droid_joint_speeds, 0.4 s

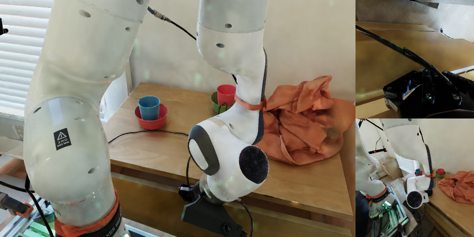R joints -44 26 4 -155 82 151 -132, 243 -130 -57, 24 43 -87, -21 90 38, 0. Camera -248 -289 630, 74 31 -60, 38 -93 0

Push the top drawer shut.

[0.01, 0.02, 0.03, 0.04, 0.03, 0.00, 0.01, 1.00]
